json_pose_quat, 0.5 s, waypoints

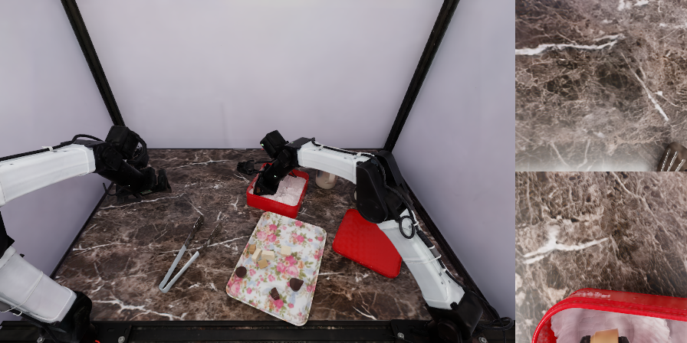R 434 10 47, 15 50 -85, 96 -28 0, 16. L 347 322 123, 39 -19 -90, 13 -96 26, 95. Camera -171 11 658, 76 0 -65, 0 -100 0
{"right": {"position": [0.434, 0.010, 0.047], "rotation": [0.161, -0.769, -0.578, -0.219], "gripper": 0.016}, "left": {"position": [0.347, 0.322, 0.123], "rotation": [0.114, 0.971, 0.091, 0.188], "gripper": 0.095}}

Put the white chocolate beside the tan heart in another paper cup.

{"right": {"position": [0.433, 0.010, 0.046], "rotation": [0.163, -0.771, -0.578, -0.212], "gripper": 0.031}, "left": {"position": [0.347, 0.322, 0.124]}}
